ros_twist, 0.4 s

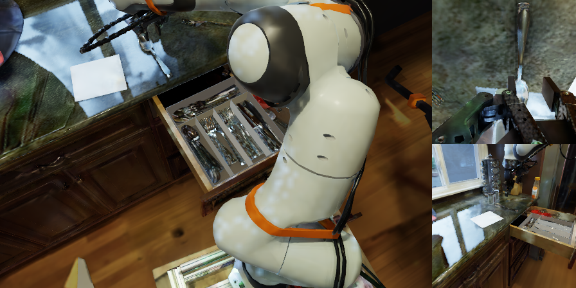R 676 70 114, 8 2 -100, -23 97 0, 36. Camera -40 150 780, 42 -17 -89, -36 -93 1

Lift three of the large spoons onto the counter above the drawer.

twist: {linear: {x: 0.000, y: -0.002, z: 0.003}, angular: {x: -0.01, y: 0.01, z: 0.00}}
gripper: {position: 0.036}
